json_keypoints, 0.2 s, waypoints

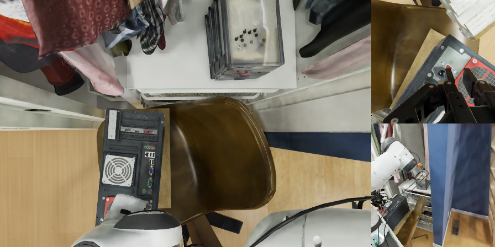R 117 282 -15, -9 -18 -98, -78 62 -4, 21. Camera 372 317 731, 5 -7 -100, 37 -93 8
{"arm": {"points": [127.5, 304.2, 102.6, 132.6, 269.5, -14.0, 100.5, 294.9, -15.7]}}

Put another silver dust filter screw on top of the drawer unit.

{"arm": {"points": [101.5, 318.5, 77.6, 104.8, 288.1, -40.2, 72.1, 312.0, -40.4]}}
